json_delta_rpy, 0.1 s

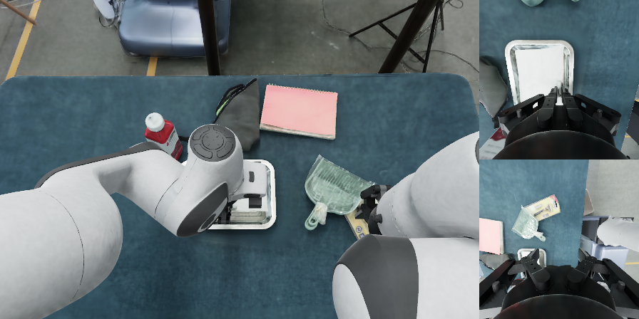R 326 -247 305, -3 2 -100, -100 0 3, 85. L 452 -11 80, -4 -2 -100, -100 3 4, 9. Camera 249 -45 864, 38 0 -93, -1 -100 -1

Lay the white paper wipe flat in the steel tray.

{"left": {"position": {"x": -1.0, "y": 0.2, "z": -5.4}, "rotation": {"roll": 0.0, "pitch": -0.1, "yaw": 0.0}, "grip": 0.00}}
